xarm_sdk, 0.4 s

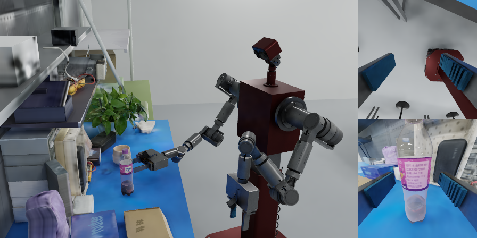R 617 -161 135, 97 26 -1, 26 -97 0, 74. L 356 388 121, 3 0 -100, 2 -100 0, 74. Base. Camera 1009 1394 954, -36 -87 -34, -93 38 0
right.set_servo_cartesian([617.1, -160.6, 135.0, -157.0, -89.6, -7.9])
right.set_gripper_position(850)
left.set_servo_cartesian([355.8, 387.9, 120.8, 179.9, -1.7, 1.3])
left.set_gripper_position(850)
base.move(0.0, 0.0, 0.0)

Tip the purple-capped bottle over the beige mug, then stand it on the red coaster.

right.set_servo_cartesian([639.8, -154.7, 134.1, -153.6, -89.6, -11.4])
left.set_servo_cartesian([355.8, 388.0, 120.8, 179.9, -1.7, 1.3])
